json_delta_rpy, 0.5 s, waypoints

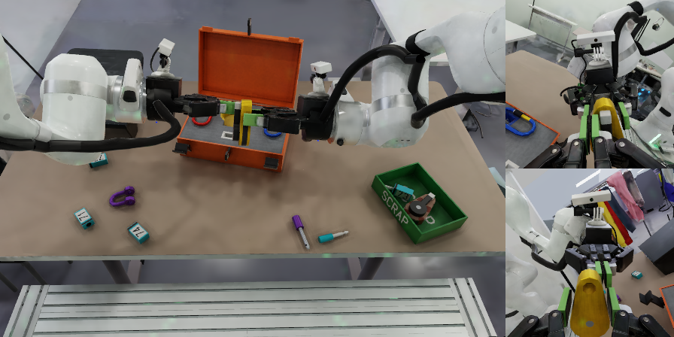R 437 1 216, -1 100 9, 86 5 -50, 42. L 460 31 221, 1 -99 -10, -87 -6 49, 1. Camera -135 12 713, 66 -3 -75, -2 -100 2

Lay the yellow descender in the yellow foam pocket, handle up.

{"right": {"position": {"x": 2.5, "y": -0.6, "z": -1.3}, "rotation": {"roll": -0.4, "pitch": 0.1, "yaw": -0.2}, "grip": 0.01}, "left": {"position": {"x": -7.6, "y": 18.2, "z": -12.0}, "rotation": {"roll": -1.2, "pitch": 0.4, "yaw": -1.0}, "grip": 0.51}}
